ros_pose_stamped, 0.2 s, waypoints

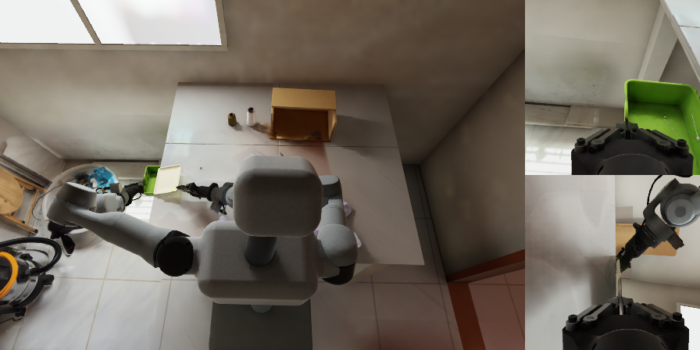R 380 371 42, 28 91 -32, 0 33 94, 6. L 466 577 -73, 74 -9 -66, 0 -99 14, 2. Camera -189 -18 1244, 47 1 -88, 2 -100 0
right_pose: {position: {x: 0.3805, y: 0.3708, z: 0.0424}, orientation: {x: 0.080, y: 0.808, z: 0.572, w: 0.115}}
right_gripper: {position: 0.0058}
left_pose: {position: {x: 0.4661, y: 0.5771, z: -0.0730}, orientation: {x: 0.912, y: 0.026, z: 0.406, w: 0.063}}
left_gripper: {position: 0.0025}

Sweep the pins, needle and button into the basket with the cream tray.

right_pose: {position: {x: 0.3799, y: 0.3701, z: 0.0430}, orientation: {x: 0.078, y: 0.810, z: 0.570, w: 0.113}}
right_gripper: {position: 0.0000}
left_pose: {position: {x: 0.4659, y: 0.5770, z: -0.0731}, orientation: {x: 0.911, y: 0.026, z: 0.406, w: 0.063}}
left_gripper: {position: 0.0000}
